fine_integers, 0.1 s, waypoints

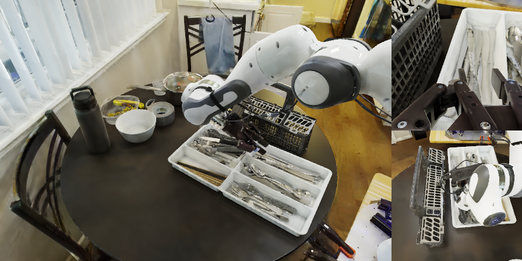R 477 -131 72, -84 -26 -48, -29 96 -1, 37. Camera 201 548 742, 51 -57 -64, -76 -65 -1
47658,-13071,7193,2987,-20499,1926,3721

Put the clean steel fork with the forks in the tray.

46649,-12713,14138,2500,-24233,2308,3689
